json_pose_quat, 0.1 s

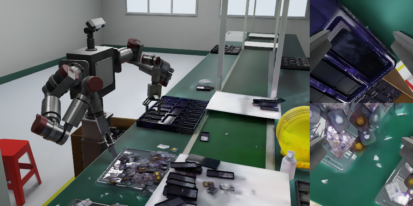R 318 -476 93, 32 -2 -95, 60 -77 22, 83. L 273 169 51, -6 -5 -100, -73 -67 8, 70. Camera 937 -1617 820, -32 88 -34, 94 34 0
{"right": {"position": [0.318, -0.476, 0.093], "rotation": [0.064, 0.929, 0.334, 0.147], "gripper": 0.083}, "left": {"position": [0.273, 0.169, 0.051], "rotation": [0.037, 0.915, -0.402, -0.016], "gripper": 0.070}}

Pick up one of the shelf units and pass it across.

{"right": {"rotation": [0.063, 0.929, 0.334, 0.148]}, "left": {"position": [0.289, 0.153, 0.058], "rotation": [0.051, 0.880, -0.473, -0.012], "gripper": 0.072}}
